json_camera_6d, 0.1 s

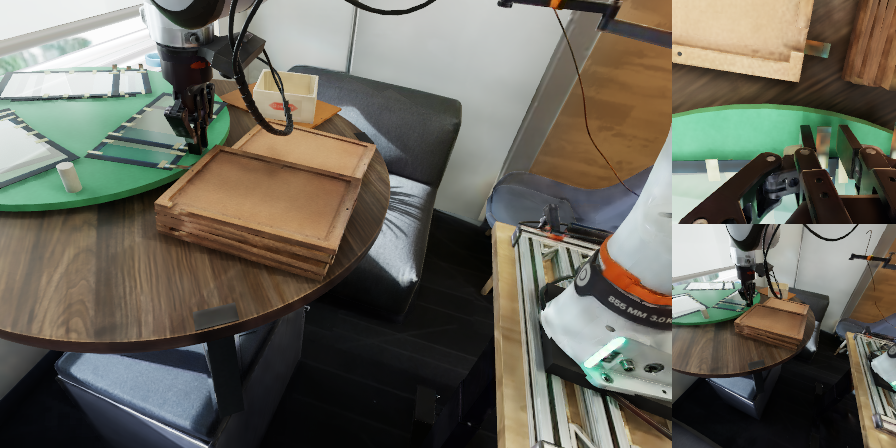R -240 -140 658, -11 76 65, -13 63 -76, 24. Camera 391, 12 -76 -65
{"arm": {"position": [-0.240, -0.140, 0.658], "rotation": [0.985, 0.170, -0.032, -0.134, 0.633, -0.762], "gripper": 0.024}}

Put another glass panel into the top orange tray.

{"arm": {"position": [-0.238, -0.138, 0.660], "rotation": [0.984, 0.175, -0.023, -0.131, 0.636, -0.760], "gripper": 0.024}}
